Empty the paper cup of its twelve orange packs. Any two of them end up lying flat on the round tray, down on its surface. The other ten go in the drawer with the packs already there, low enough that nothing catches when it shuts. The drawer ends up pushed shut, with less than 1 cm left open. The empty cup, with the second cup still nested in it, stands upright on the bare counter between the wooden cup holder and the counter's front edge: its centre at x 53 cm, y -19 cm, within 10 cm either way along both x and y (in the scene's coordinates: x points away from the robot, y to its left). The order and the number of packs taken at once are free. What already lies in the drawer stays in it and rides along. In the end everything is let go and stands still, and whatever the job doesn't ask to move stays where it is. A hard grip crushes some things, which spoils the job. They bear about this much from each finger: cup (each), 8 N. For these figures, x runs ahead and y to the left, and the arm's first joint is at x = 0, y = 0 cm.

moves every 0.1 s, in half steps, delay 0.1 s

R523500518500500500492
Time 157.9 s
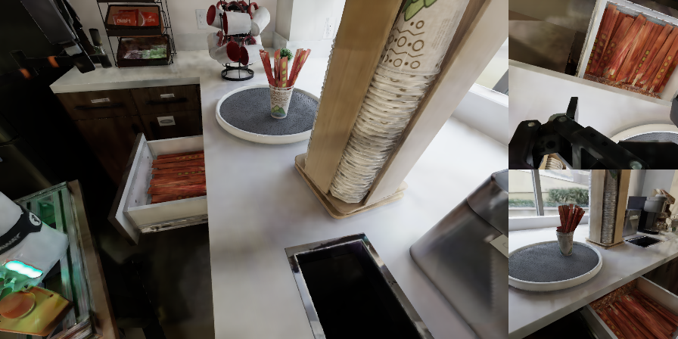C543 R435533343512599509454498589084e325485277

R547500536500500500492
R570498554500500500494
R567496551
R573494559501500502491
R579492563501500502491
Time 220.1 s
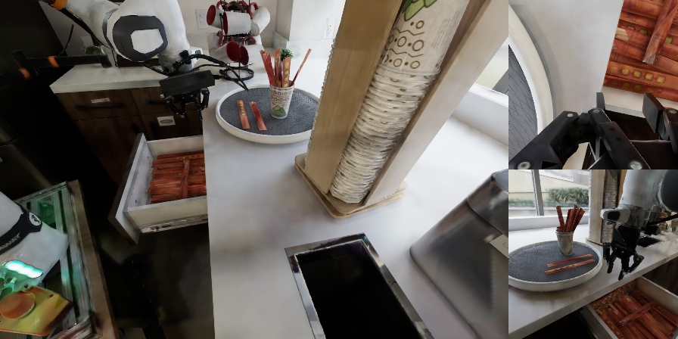C543 R454592407505599516408511462039e383469321

R577364505530464498500
R579364510530462499500
R584366515533462500500
R585370518533462500500
R591374520531464501500
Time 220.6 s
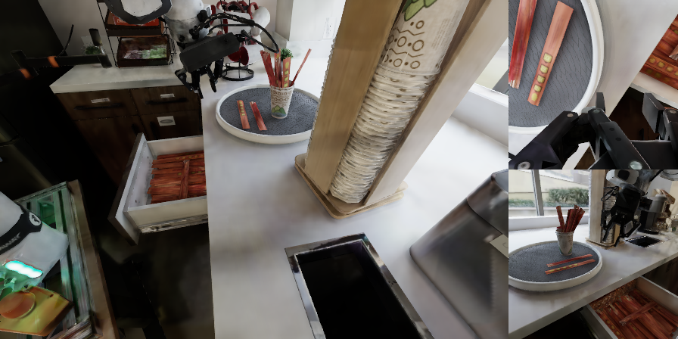C543 R468568406504594535419523447039e377468317

R595378525531464501500
R604386532529466502500
R616394537528468503500
R617422541522476505500
R615446546517480508500
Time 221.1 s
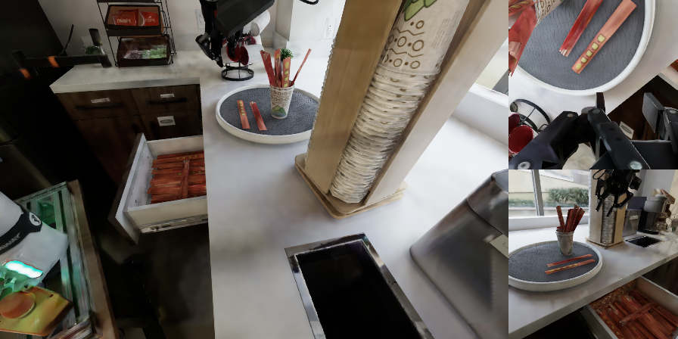C543 R485545407500587549430536438039e383468316

R607466546512484508500
R583482542510488507500
R576490536505490506500
R565494528502492505500
R561496523501492506500
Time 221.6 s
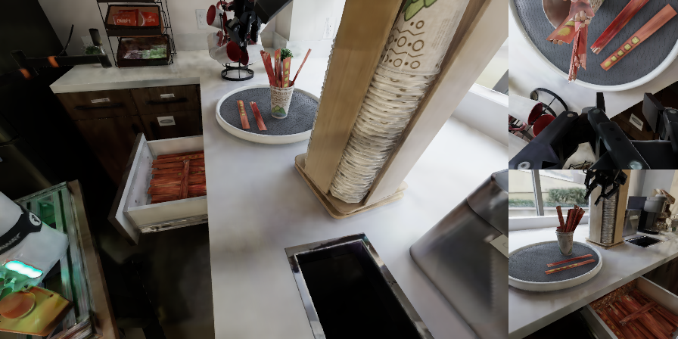C543 R499538413497583555433539437039e397473319

R555500519500494504500
R549502515498496505500
R543504513498496505500
R538506511498498505500
R535506510498498505500
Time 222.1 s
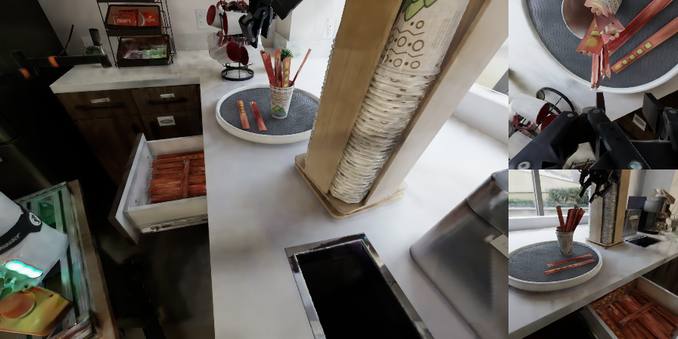C543 R506536415496583556435541436039e404476321

R534508511496498506500
R533508509496500506500
R528508509496500506500
R521510508496500506500
R514512507496500506500
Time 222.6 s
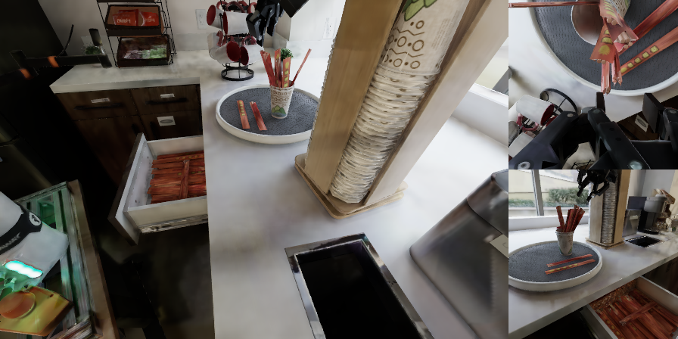C543 R510535416496582556435541436039e408478322

R511512506496500506500
R509514505496500506500
R511510506498500505500
R511506504
R508500503
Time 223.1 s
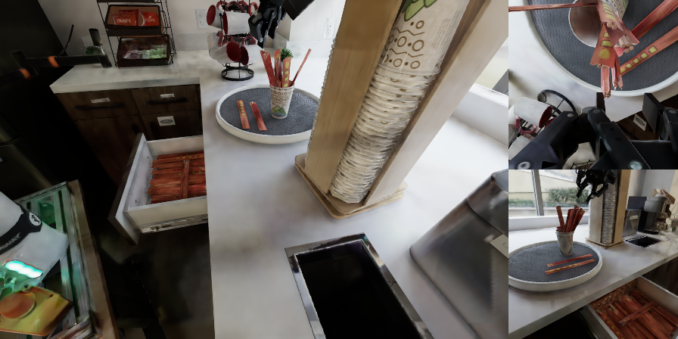C543 R511537417494583555434538435039e410479322

R503496501
R500496500
R497496499
R497498497
R497500497
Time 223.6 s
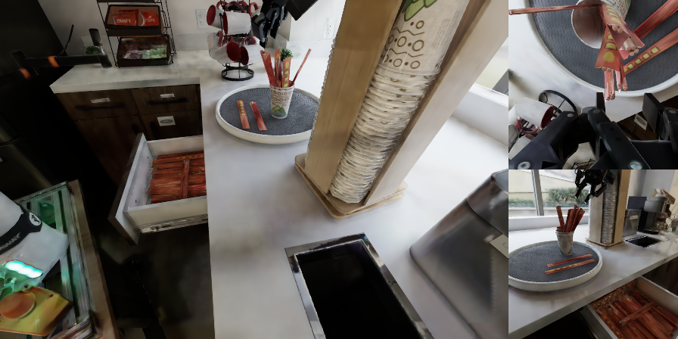C543 R512536418494583556434538435039e412481323

R497500497
R497500497
R497500497
R497500497
R497500497
R495526513
R495546527
R495548528
R502554534
R507552534499502498500
R510550533
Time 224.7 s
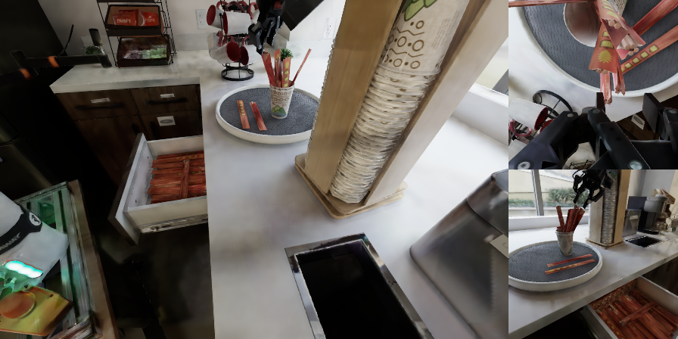C543 R510542421491583554434536434039e412481324

R511542528
R512536527
R513528523503504497500
R512526521502504495500
R509524520502504495500
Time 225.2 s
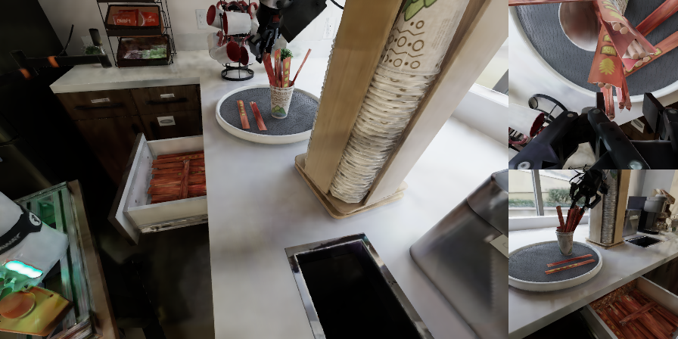C543 R510548424491584554434535434039e414483326

R509524520
R507524521
R508522518
R509518516
R510512513
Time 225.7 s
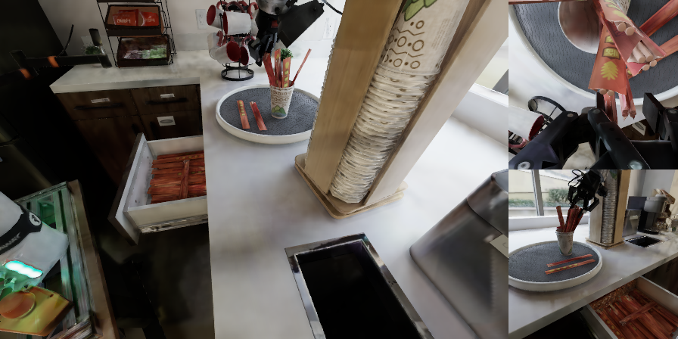C543 R509551426491584554434536434039e414484327

R511510510
R511508510
R508508507
R503506507
R502502504
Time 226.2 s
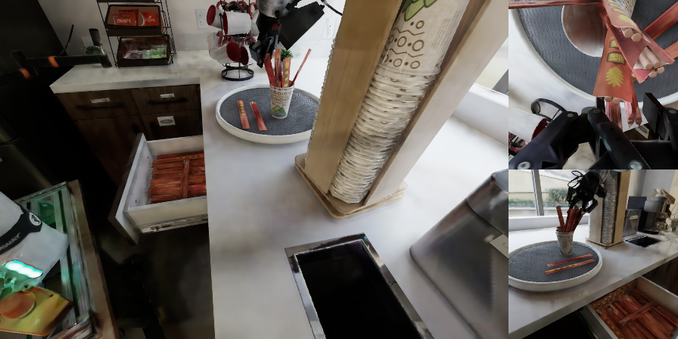C543 R511552427493584554434537435039e415484327

hold
hold
hold
hold
R499498498501500502461
R499498498501500502461
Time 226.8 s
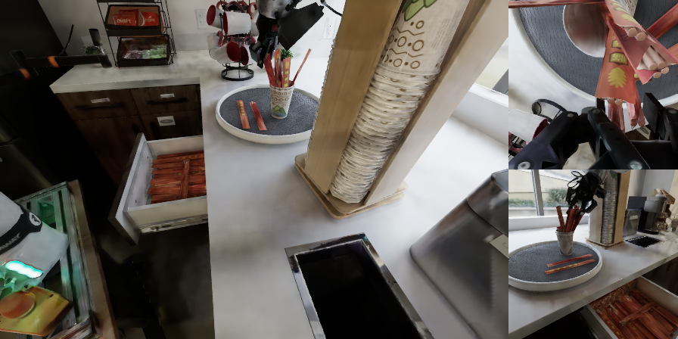C543 R511553428494584554434537435037e415484327

R499498498501500502464
R499498498501498502474
R497498499500498500483
R497500499500498500491
R498500501500498500491
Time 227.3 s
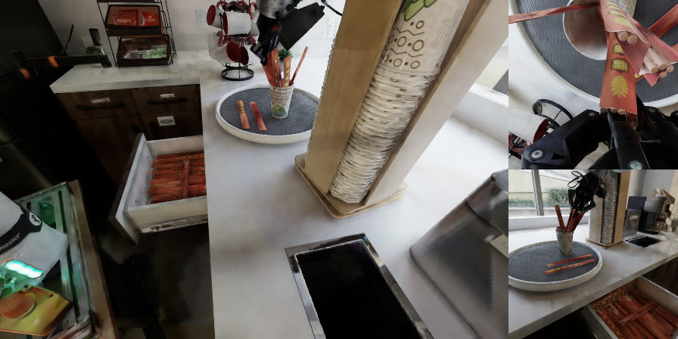C543 R511553427494583555434537435009e415484327

R498500501500498500491
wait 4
R494484496
R488468492
R478438486
R469410479
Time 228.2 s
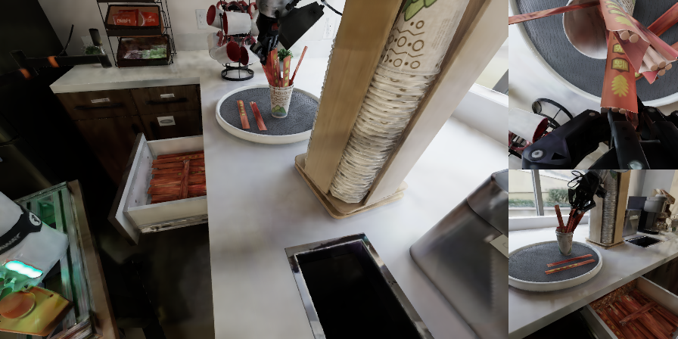C543 R510551427493583555434537435009e414484327

R461384472
R456372467
R452364467
R451364465
R462404475
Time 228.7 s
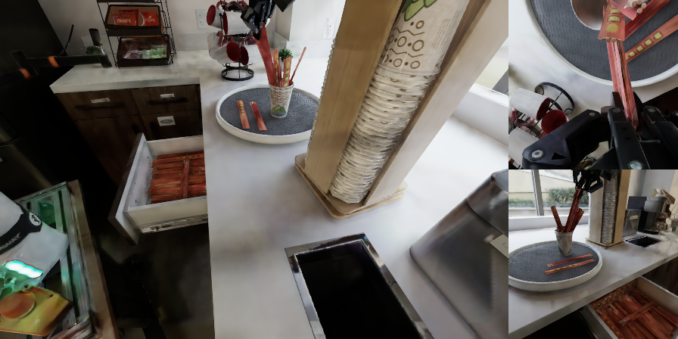C543 R504532423493584554436538433009e408479324

R477444484502504504491
R490478493502504504491
R497496499502504505491
R499500498502504505491
R500498500502504505491
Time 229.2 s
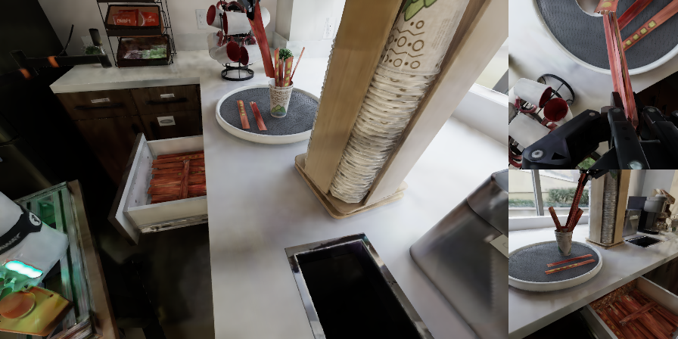C543 R501522421494584554436538433009e403476322

R498498501502504504491
R499496503
R499496503
hold
hold
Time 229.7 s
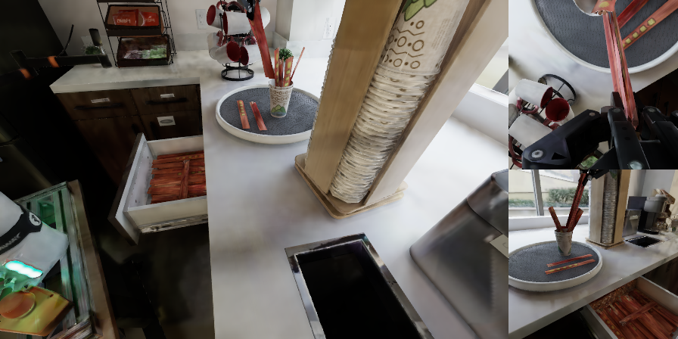C543 R501522421493584554434537435009e403476322

hold
hold
R480506505487510499491
R461514511475522498491
R443522515462528498491
R430526514455532494491
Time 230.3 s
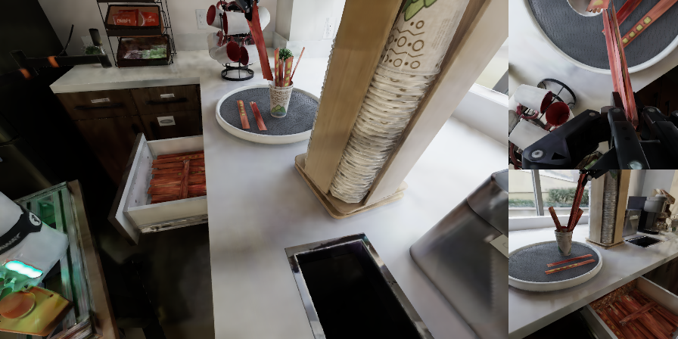C543 R498523422494586550430532437009e402476323

R421532505453534493491
R419540491453536493491
R421550470459532492491
R426556452464526492491
R429560440468522493491
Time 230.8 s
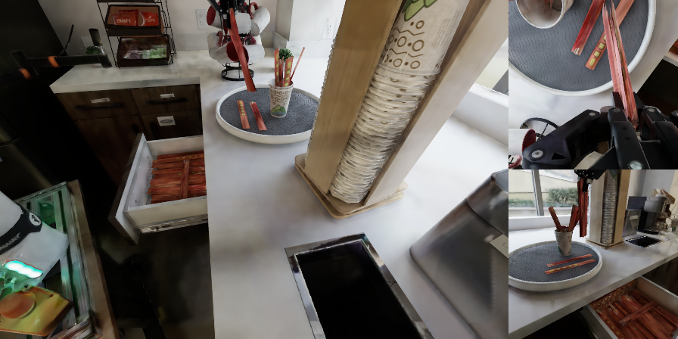C543 R484530425502596526418517446009e395473325

R448544444477516493491
R449542440479514492491
R447542436481512491491
R441548432481512491491
R450540444484508490491
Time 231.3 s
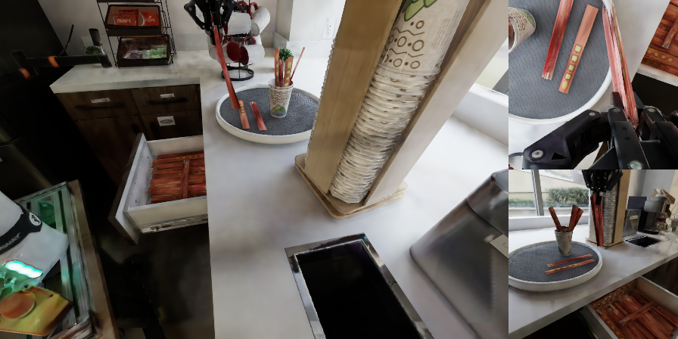C543 R474539416503599513412509453009e388471323

R449542442484508490491
R450542439485510487491
R448548434483510488491
R457540445487508486491
R456540446487506486491
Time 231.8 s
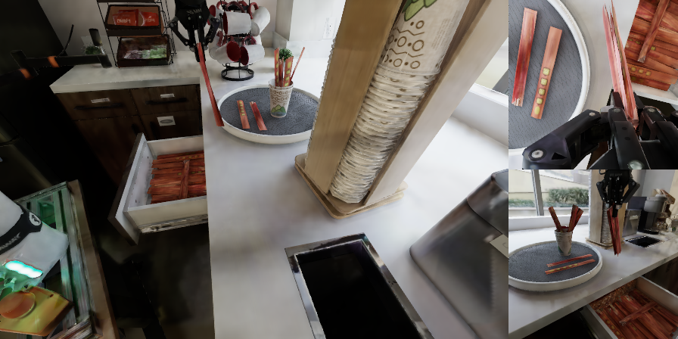C543 R464548406502600503409503459009e380468319

R453544445487508486491
R448548438485508487491
R457540449490506487491
R456544452489506485491
R453548455489506485491
